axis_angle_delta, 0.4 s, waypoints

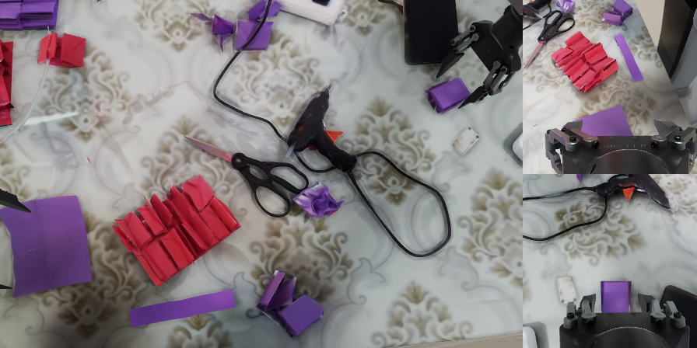R 525 -329 34, -16 38 -91, 92 39 0, 59. L 315 309 126, -11 -49 -86, -98 22 0, 99. Camera 107 19 925, 33 -4 -94, -11 -99 0

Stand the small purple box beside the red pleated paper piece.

right position: -0.3 0.4 -1.1; rotation: 0.81 0.38 -0.44 0.2; gripper: 6.0
left position: 0.0 0.0 0.0; rotation: -0.51 -0.74 -0.45 0.1; gripper: 10.0
